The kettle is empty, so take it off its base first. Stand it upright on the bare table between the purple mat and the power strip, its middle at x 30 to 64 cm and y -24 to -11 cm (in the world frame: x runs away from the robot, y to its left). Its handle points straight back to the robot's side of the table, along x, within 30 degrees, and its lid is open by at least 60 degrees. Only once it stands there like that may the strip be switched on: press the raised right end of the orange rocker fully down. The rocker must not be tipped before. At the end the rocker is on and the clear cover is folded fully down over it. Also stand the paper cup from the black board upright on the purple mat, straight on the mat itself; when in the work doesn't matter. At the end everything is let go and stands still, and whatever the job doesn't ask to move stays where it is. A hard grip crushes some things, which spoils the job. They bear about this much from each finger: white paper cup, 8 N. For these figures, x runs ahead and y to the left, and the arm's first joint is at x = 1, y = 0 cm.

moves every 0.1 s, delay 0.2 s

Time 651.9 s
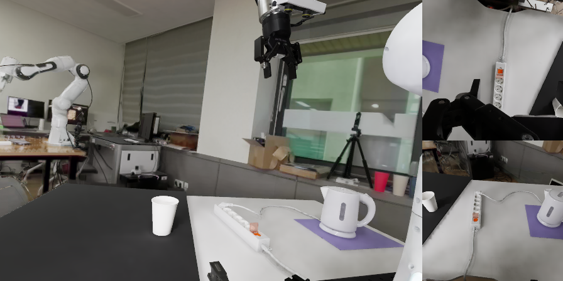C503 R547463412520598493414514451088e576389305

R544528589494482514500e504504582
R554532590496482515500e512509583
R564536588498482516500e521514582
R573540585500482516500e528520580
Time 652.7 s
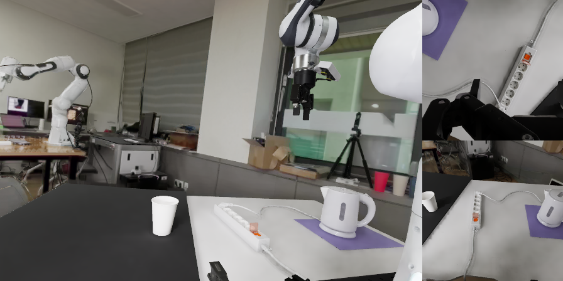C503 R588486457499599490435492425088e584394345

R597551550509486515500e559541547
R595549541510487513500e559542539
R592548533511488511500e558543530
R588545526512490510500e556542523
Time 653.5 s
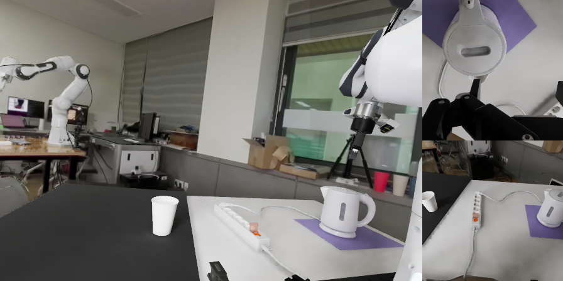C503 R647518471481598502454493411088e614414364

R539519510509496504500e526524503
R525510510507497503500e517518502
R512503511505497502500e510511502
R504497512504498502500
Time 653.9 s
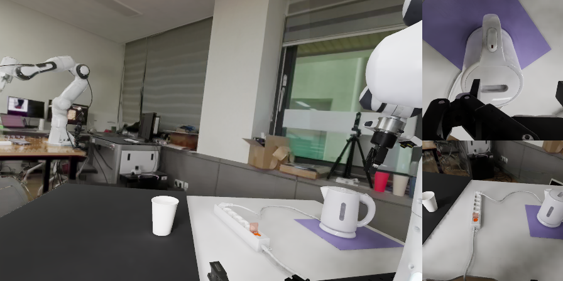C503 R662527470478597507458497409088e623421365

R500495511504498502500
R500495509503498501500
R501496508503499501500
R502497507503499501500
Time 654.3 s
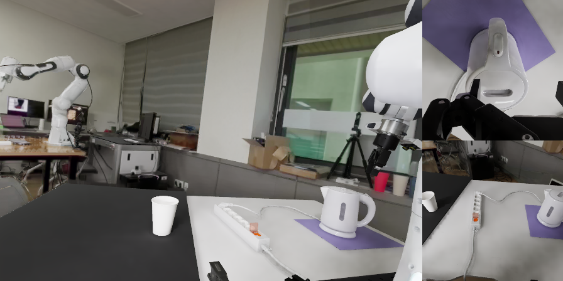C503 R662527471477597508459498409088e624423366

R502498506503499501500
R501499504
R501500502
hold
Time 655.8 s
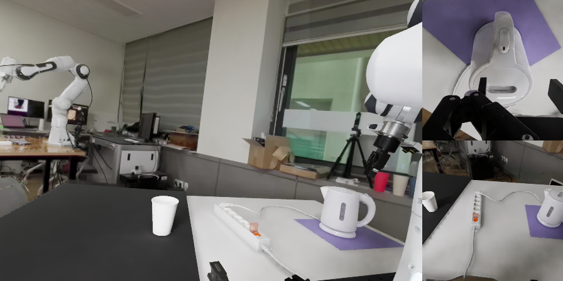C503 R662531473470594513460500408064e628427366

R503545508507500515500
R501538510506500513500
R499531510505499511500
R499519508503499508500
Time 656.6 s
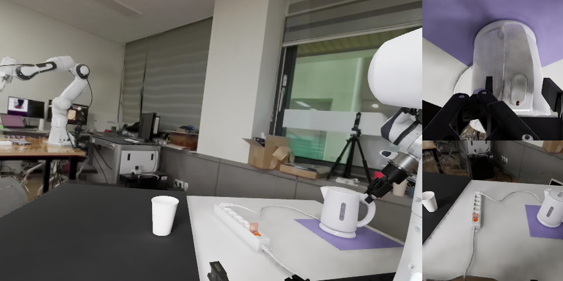C503 R664553475451584523459501409061e639446367

R494507500499498503500
R494507500499498502500
R493507500499498502500
R493508500
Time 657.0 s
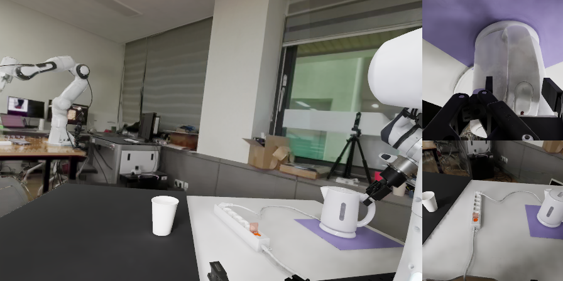C503 R663556476450583524459501409061e639448368

R493509500
R494507501
R495504501
R496502501
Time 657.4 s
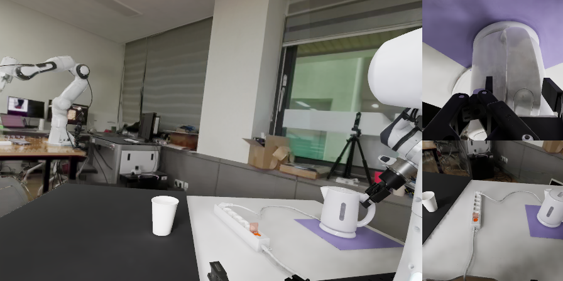C503 R662558476449583524459501409061e639450368

R497501501
R497501501
R497501501
R496501501
R497501500
R498501499
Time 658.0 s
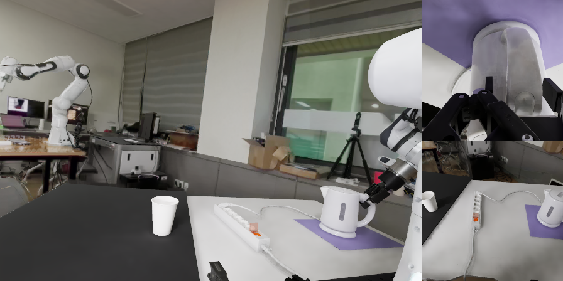C503 R662558476449583524459501409061e639451368

R500500498
R501500497
R502500497
R501501498
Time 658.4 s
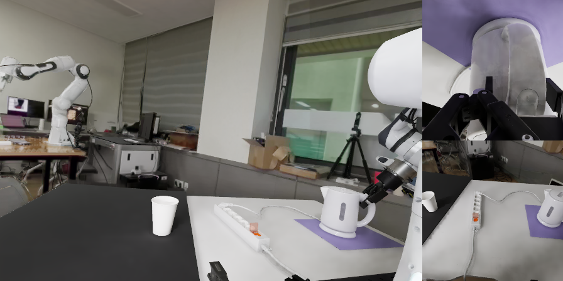C503 R661558476448582523460500408061e639451369

hold
hold
hold
hold
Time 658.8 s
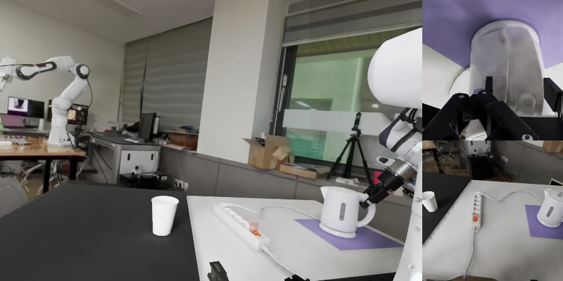C503 R661558476448583522460500408061e639451369

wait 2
R501499499500500500460
R501499500500500500460
R500499500500500500460
R500499499500500500460
R498500499500500500463
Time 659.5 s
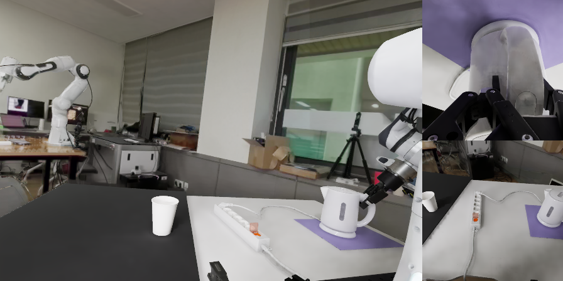C503 R661558476449583522460500408042e639451369

R497500499500500500473
R498500499500500500474
R498500499500500500474
R498488499
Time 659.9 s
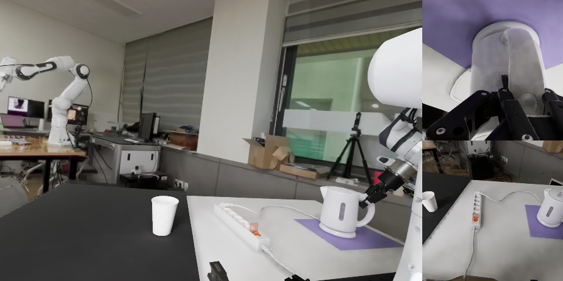C503 R662558476449583522460500408026e639450369

R498476499
R498465499
R498456499
R498460499
R498469499
R497479498
R497485498499502502490
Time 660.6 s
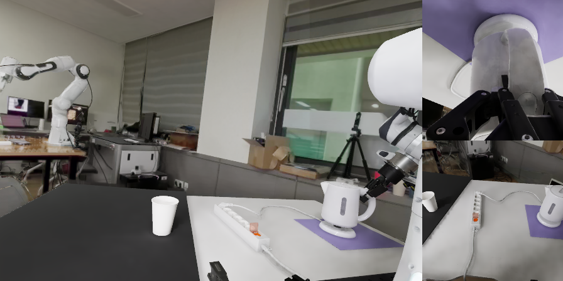C503 R662551476450584522462501408026e638447368

R498487498499503503490
R499486499499503502490
R500486500500502502490
R500488500
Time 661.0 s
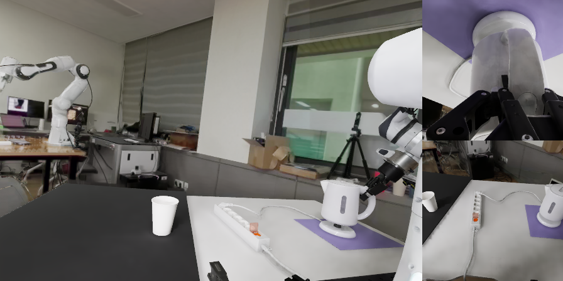C503 R661550476449584521461500408026e638445368

R499492500
R499497500
hold
R499503500
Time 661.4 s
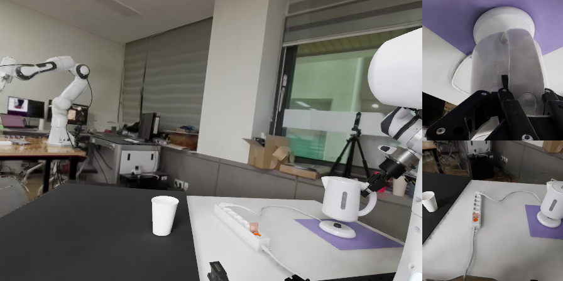C503 R661547476449583522460500408026e638444367

R500502501
R501501501
R501501502
R501501502
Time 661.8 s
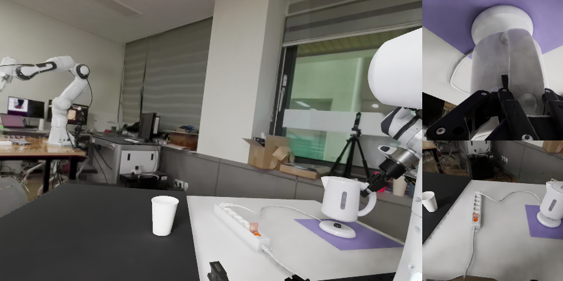C503 R661547475448583522460499408026e638443366

R501501502
R501501502
R501501502
R487501497500505500490
R474501491500509500490
R473501489500509499490
R465499481499510498490
R462497476499512498490
R457497473499513498490
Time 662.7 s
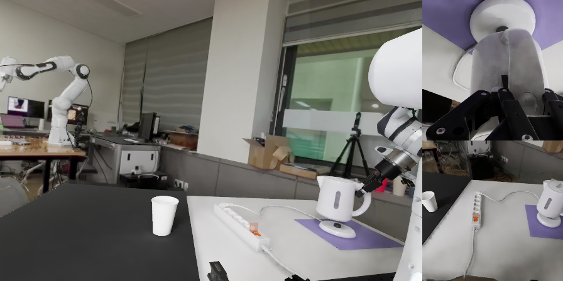C503 R655548476448582526454500411026e637439365

R464497473498511498490
R464497471498511497490
R464497472498512497490
R460497472498514497490
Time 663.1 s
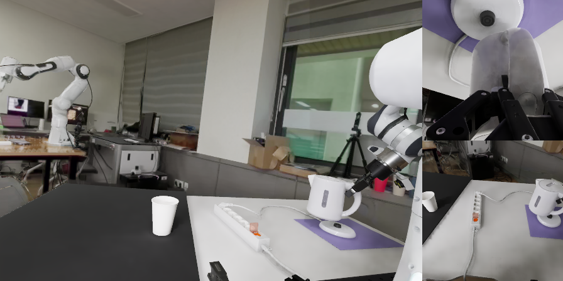C503 R642548472451581532444499417026e634428361

R468497474498511496490
R467496474498512496490
R467496474499513496490
R463495474499514496490
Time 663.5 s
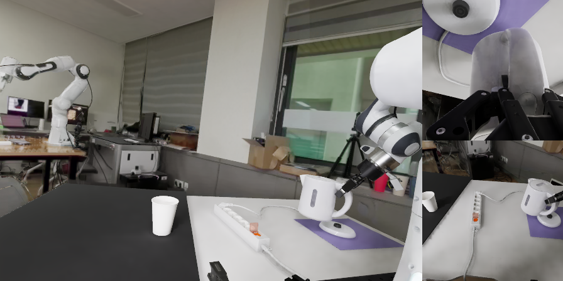C503 R630549467455581537434498425026e630421358

R471496476499511496490
R470496476498511496490
R470495477499512496490
R466495477499513496490
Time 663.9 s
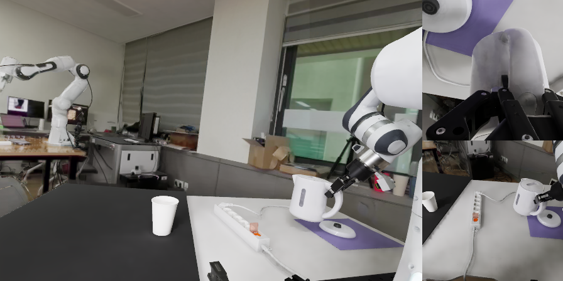C503 R619549462459581542426498433026e627416355

R473495480499510496490
R472495480500510496490
R472495481500511496490
R468495481501512496490
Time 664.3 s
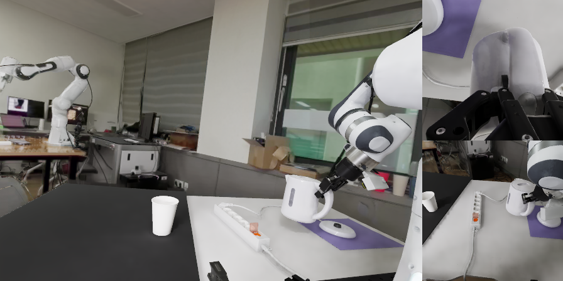C503 R607549457465582545418497443026e626414354

R473497485501509497490
R472505487501509497490
R473511490502510498490
R474513493502510499490
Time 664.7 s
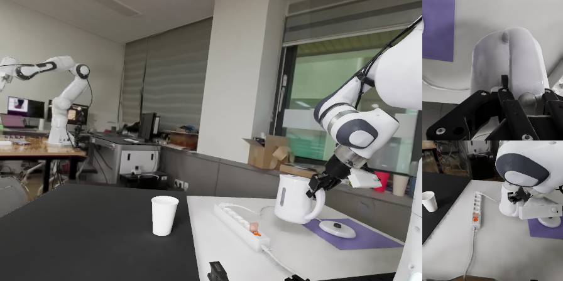C503 R597548451472583548412498452026e629415352

R479519498502508500490e534552513
R487521504503505501490e525545513
R494520508504503500490
R497519508503502499490
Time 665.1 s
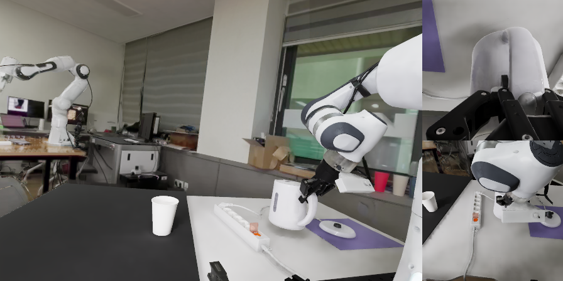C503 R589553446477584549408498460026e637426354

R499516508503502498490e503520514
R499513509503501497490e498513514
R500510510503500496490
R499507509503500496490
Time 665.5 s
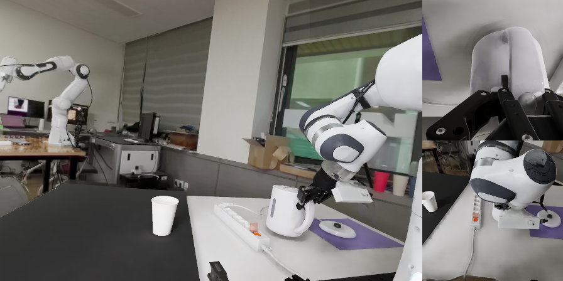C503 R588560445476583550407496463026e642435356

R499506510503500496490
R500506510503500496490e492503513
R500507510503500497490e491502513
R501506509502500497490
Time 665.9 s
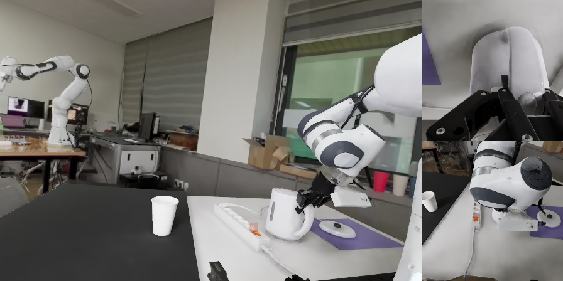C503 R588562445476583550407496463026e642436358

R501504507502500496490
R501503505501499496535
R502503505501499496536
R502503504501499496535
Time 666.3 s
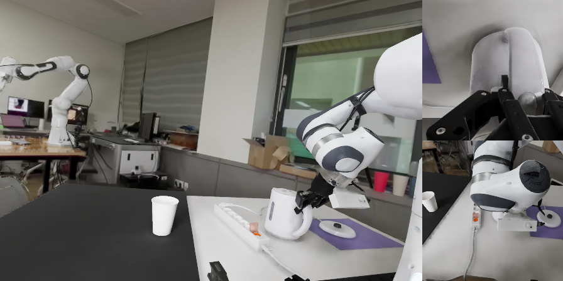C503 R588563447476583551407496463026e641437359

R502503504501499496527
R502503503501499496517
R502502501500500497507
R502501501
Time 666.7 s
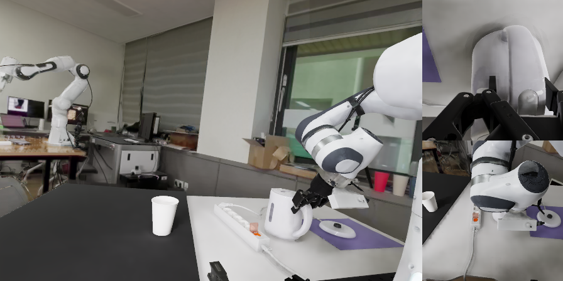C503 R588563448478583552407498462062e640437360

R502500500
R502500499
hold
hold
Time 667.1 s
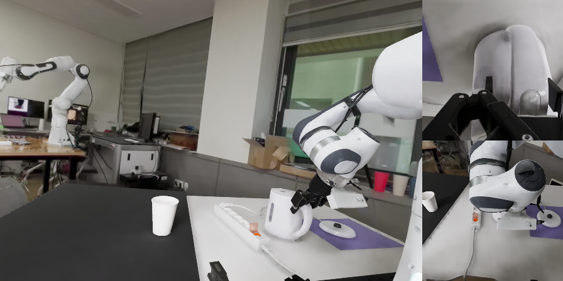C503 R588563448479583552407500462061e639436361

hold
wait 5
R502487492500500501527
R505473485500501502527
R507456480499505503524
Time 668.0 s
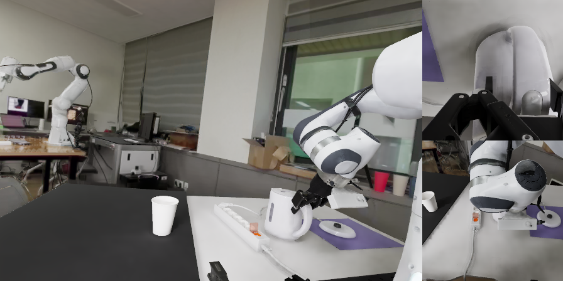C503 R588564448479583552407500463063e639435361

R509443476497508505514e480433456
R504448483495512507500e470434465
R500457491493515508500
R496469499492517509500
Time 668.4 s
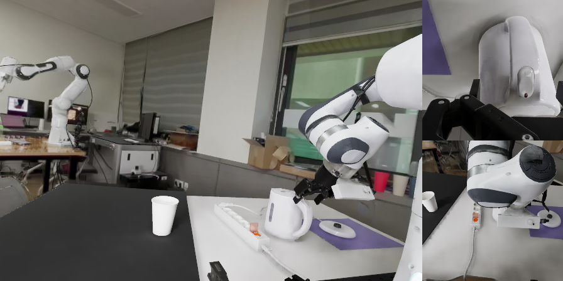C503 R590553445479582554405496469088e639428354

R492474507492518510500
R491477512492519511500
R490478518493520511500
R490479522494520511500
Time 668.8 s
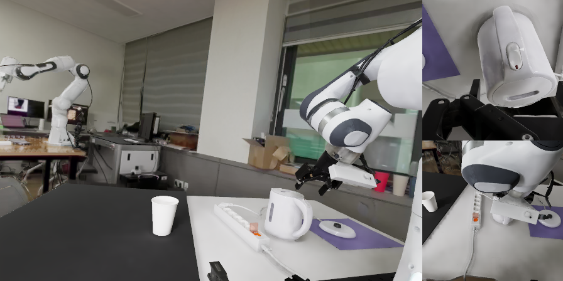C503 R590544444481583552402485488088e631416350

R489480524494521512500
R489483524494521512500
R490485525494521512500
R491488526495521511500
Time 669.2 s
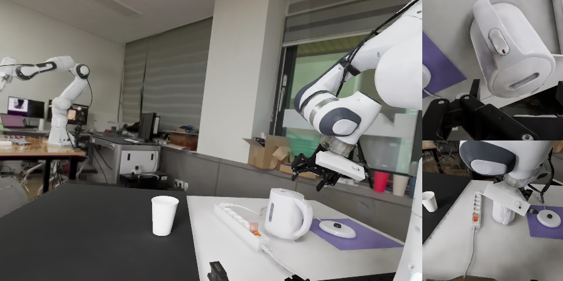C503 R587540449482585549405472514088e620409353

R490489527495521511500
R489491528495521512500e445485512
R488493528495521512500
R487494528495521512500
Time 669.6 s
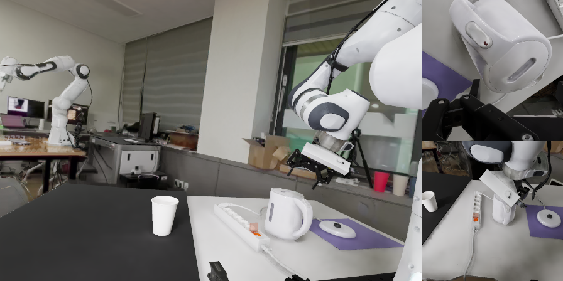C503 R586539454483586547412465533088e609405356

R487497526495520512500
R486501525495520513500
R487505524495520513500
R487508524494520513500
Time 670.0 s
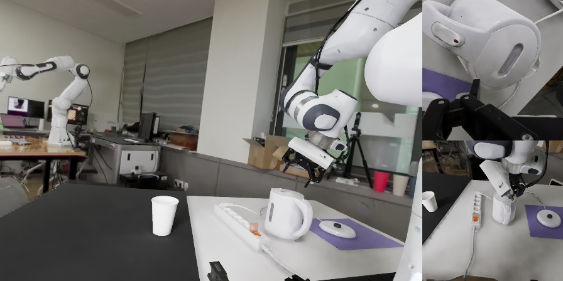C503 R583538461485587547427458554088e596403360

R488509523494518512500
R489509519495514510500
R489510516496511509500
R490512514496510508500
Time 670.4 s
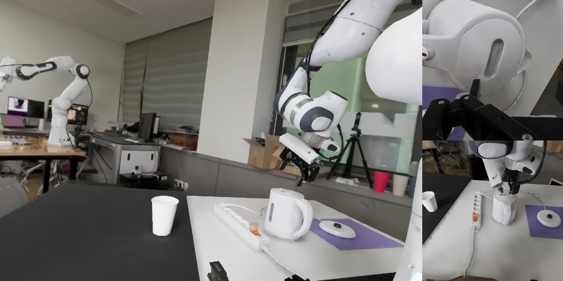C503 R581539467485588546445454570088e589404364

R491513513496508508500
R491514513496508507500
R492513511497505506500
R492512510497505506500
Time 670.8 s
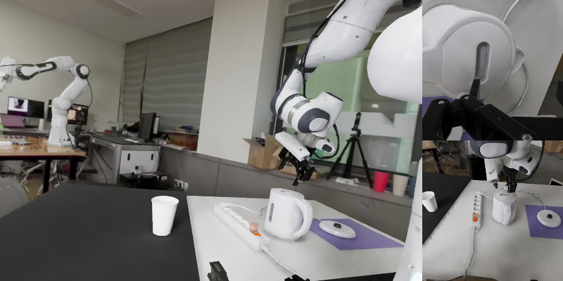C503 R580539471485588545458453577088e586405366

R492512510496505506500
R492512510496504505500
R492511508497502504500
R492511505498500503500
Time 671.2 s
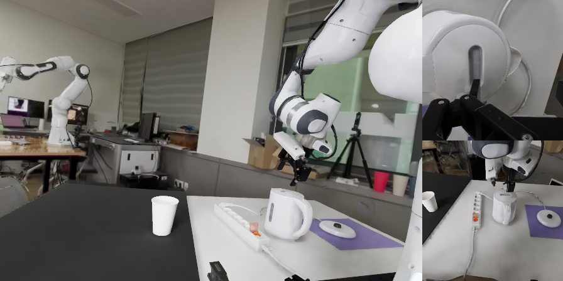C503 R579540473484588545464452580088e585406367

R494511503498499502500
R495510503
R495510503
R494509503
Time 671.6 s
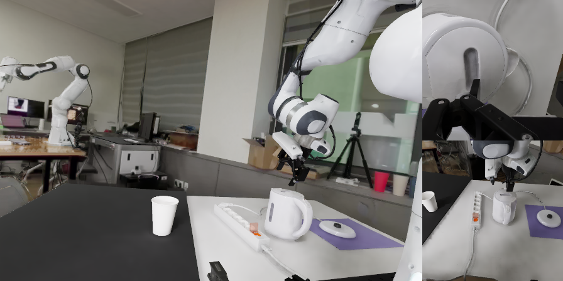C503 R579541474484588545467453582088e584407368

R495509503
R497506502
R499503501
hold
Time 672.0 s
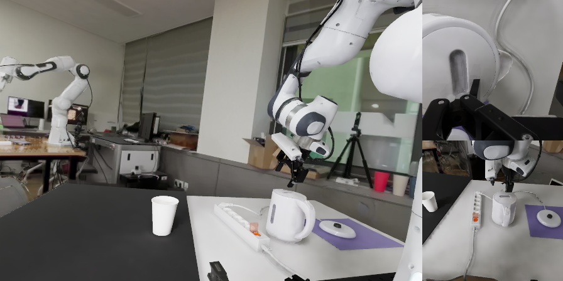C503 R577543474483588543466453582088e584408369

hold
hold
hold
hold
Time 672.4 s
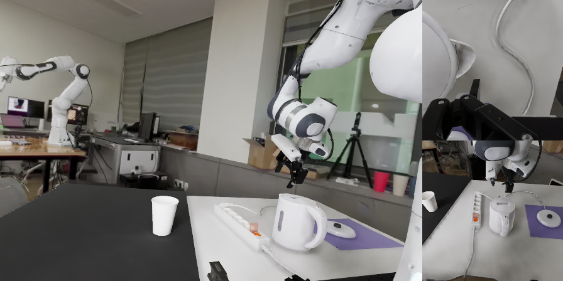C503 R577543475483588543466453582088e584409370

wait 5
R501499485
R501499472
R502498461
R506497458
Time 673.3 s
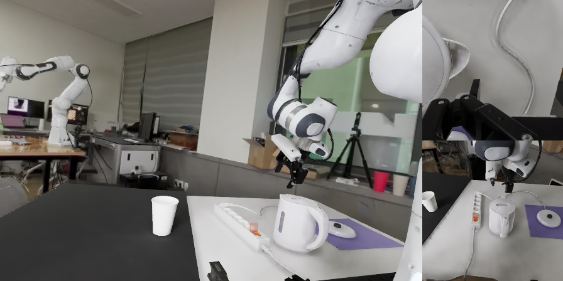C503 R577544473482589543467454582088e585408369

R509496461
R509496467501499498500
R508496473501499497500
R508496477501499497500
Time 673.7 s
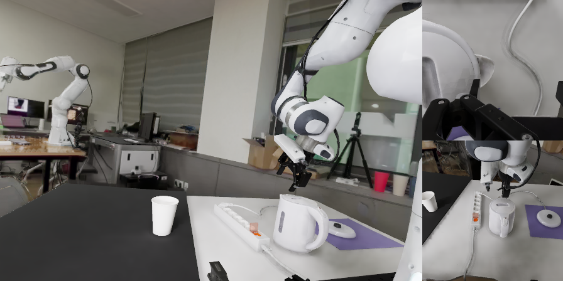C503 R576544464480588542468453583088e588406366

R507497480501499497500
R506497482501499497500
R507497484501499496500
R507497484501500496500
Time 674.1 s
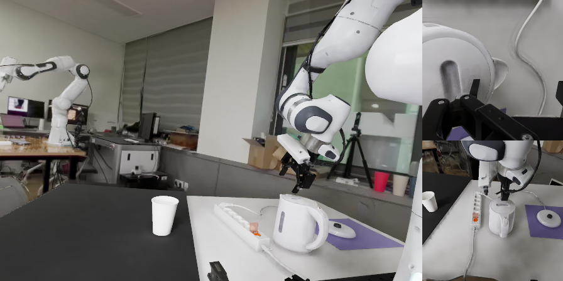C503 R577543458479588542468453582088e590404363

R507497484501500496500
R507498486501500496500
R507498489501499497500
R507498492501499497500
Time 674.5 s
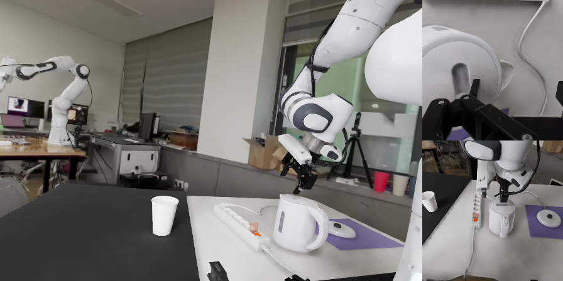C503 R577543455480588543468453582088e591403362

R506498494500499497500
R505498495500500497500
R505498495500500497500
R505498495
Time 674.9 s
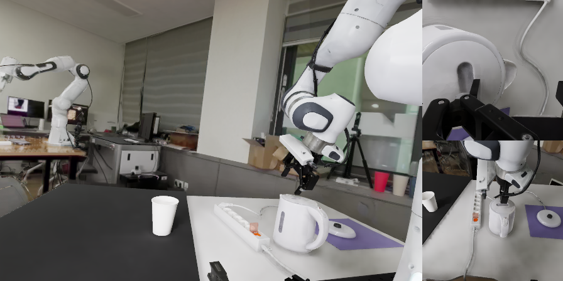C503 R577543455480588543468452582088e592403361

R504498496
R503499497
R501499499
hold
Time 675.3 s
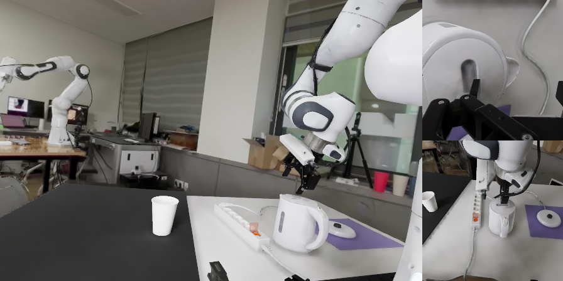C503 R579543453482588543467453582088e592403361

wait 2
R498504501500497500500
R497508501500495500500
R496511501500493500500
R495514502500493501500
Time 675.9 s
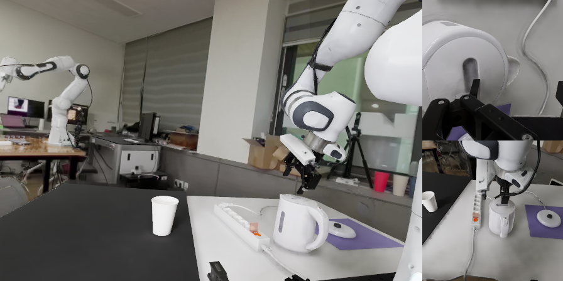C503 R579543453482588543465453581088e592403361

R495515503500494502500
R495515504500497503500
R495514507500498503500
R495512510500499503500
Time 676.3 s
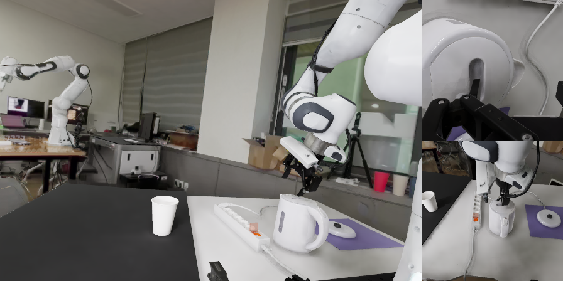C503 R578545452482589542460454579088e593403362

R496510511
R496508510
R497507509
R498506508
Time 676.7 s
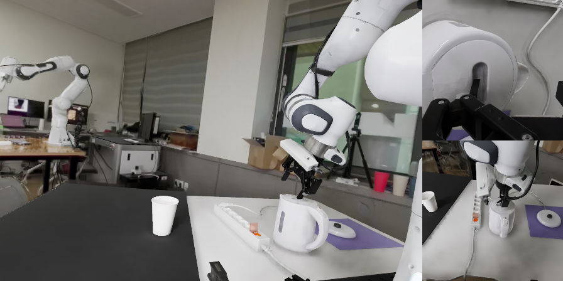C503 R578547452480589541459454579088e594405363

R497507510
R496508511
R496508510
R496507509
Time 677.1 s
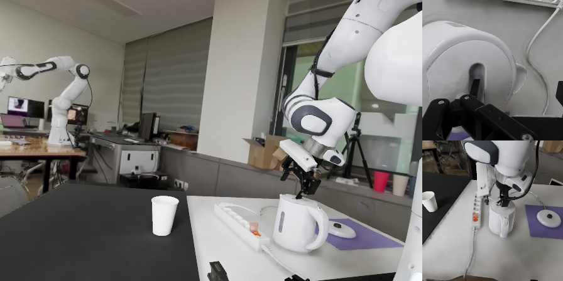C503 R577547453479589542459454579088e595406364

R497507508
R497507508
R497506508
R497505507
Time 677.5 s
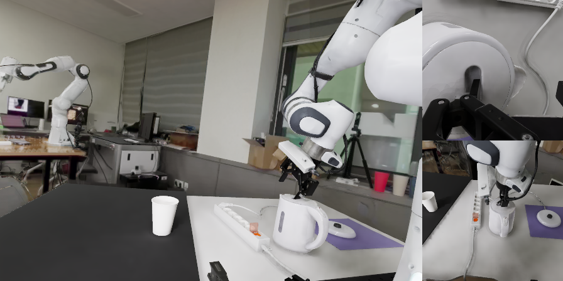C503 R577549455478588542460453579088e596407366

R497505506
R497505505
R497505504
R497505503
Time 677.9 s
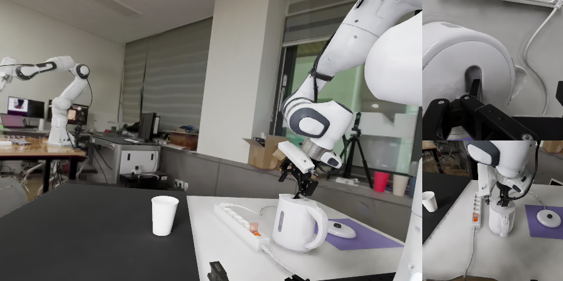C503 R577549455478588542460453579088e596408366

R498505502
R498505501
R498505500
R498505500
